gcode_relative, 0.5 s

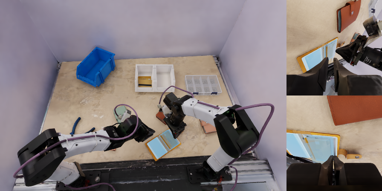R 187 -169 24, -10 13 -99, 49 -85 -17, 0. L 193 -43 75, 45 -57 -69, 43 -54 72, 12. Camera -90 3 864, 54 -2 -84, -5 -100 -1

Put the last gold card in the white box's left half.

T2 G91 G1 X-30.3 Y-23.6 Z-27.4 A-1.2 B-1.3 C-4.7 S12.1
